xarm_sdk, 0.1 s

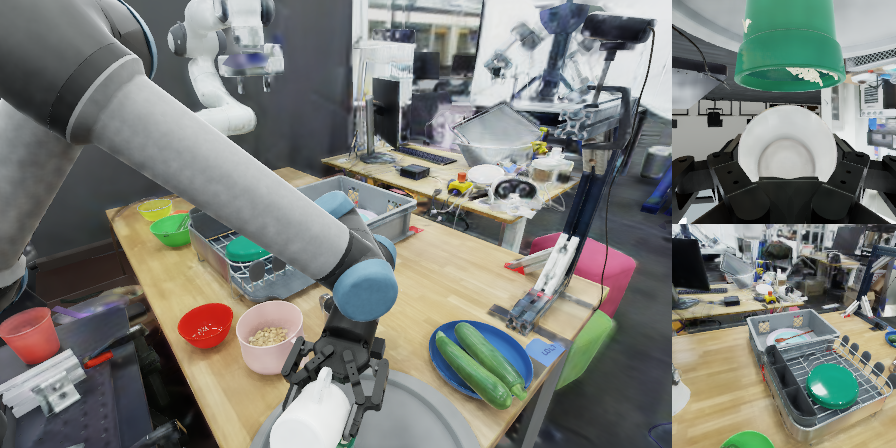R 398 -311 135, -84 -47 -28, 49 -87 0, 70. Camera 260 -535 532, 56 70 -44, 77 -64 -4
arm.set_servo_cartesian([398.0, -310.6, 135.3, 179.7, 73.9, 29.3])
arm.set_gripper_position(695)

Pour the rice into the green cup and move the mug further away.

arm.set_servo_cartesian([403.8, -308.5, 132.4, 179.9, 79.3, 29.4])
arm.set_gripper_position(402)
